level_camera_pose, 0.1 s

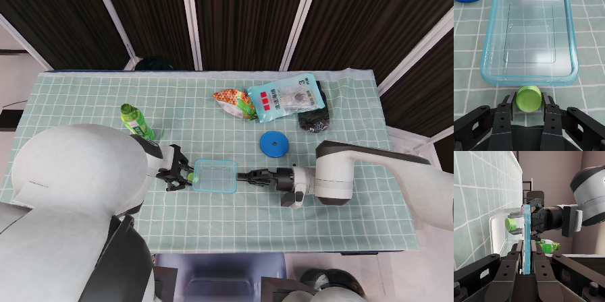R 61 750 209, -100 4 7, -4 -100 1, 9. L -111 792 221, 58 82 -3, -6 0 -100, 32. Camera 831, 2 93 37, 100 -2 0
R515688302400504507496400501009 L472698305558582497494500400032

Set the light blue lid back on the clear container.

R514686303400496506504400500000 L475698305557582496495500400000
